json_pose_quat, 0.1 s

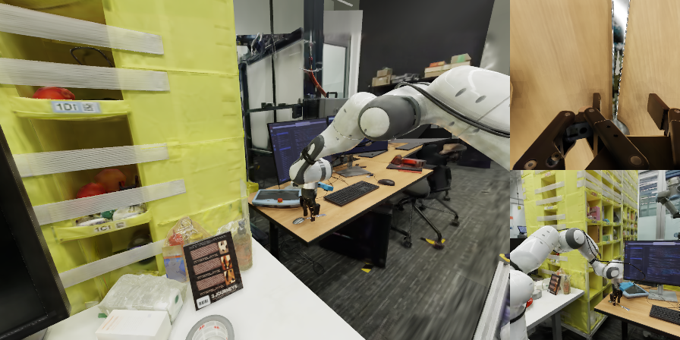R 674 -148 -17, -2 1 -100, -96 26 3, 56. Camera 112 555 490, 79 -55 -27, -58 -81 -6
{"arm": {"position": [0.674, -0.148, -0.017], "rotation": [0.006, 0.607, -0.795, -0.012], "gripper": 0.056}}

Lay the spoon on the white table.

{"arm": {"position": [0.681, -0.149, -0.026], "rotation": [-0.001, 0.607, -0.795, -0.001], "gripper": 0.051}}
